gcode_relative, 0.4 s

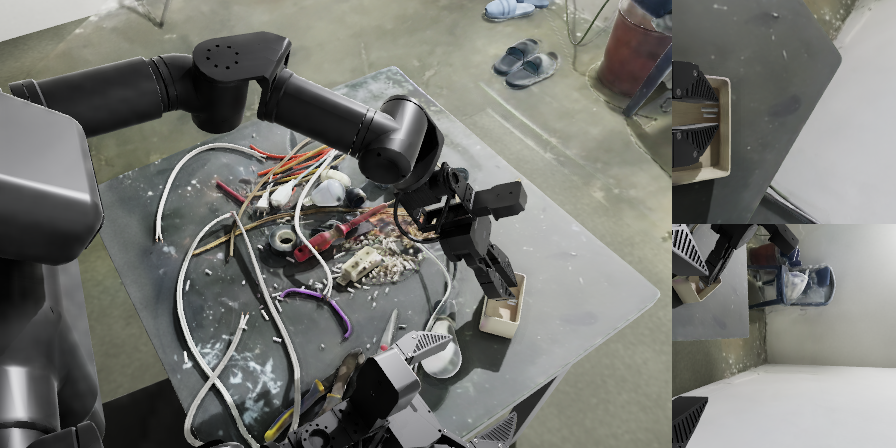R 476 -225 232, 94 16 -29, 16 -99 -2, 108. L 669 -51 54, 46 -41 -79, -66 -75 0, 21. Camera 183 -428 897, 26 57 -78, 92 -40 1

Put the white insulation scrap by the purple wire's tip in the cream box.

T2 G91 G1 X-5.1 Y5.1 Z23.1 A0.0 B0.0 C0.0 S22.0
